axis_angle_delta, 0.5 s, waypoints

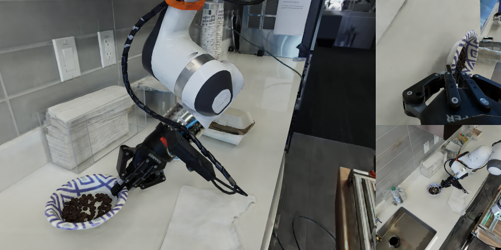R 545 149 61, 45 61 -66, 40 52 75, 11. Camera 237 459 435, 39 -80 -46, -89 -45 2

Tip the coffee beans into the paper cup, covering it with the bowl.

position: 0.0 0.0 0.2; rotation: -0.24 -0.53 -0.82 0.1
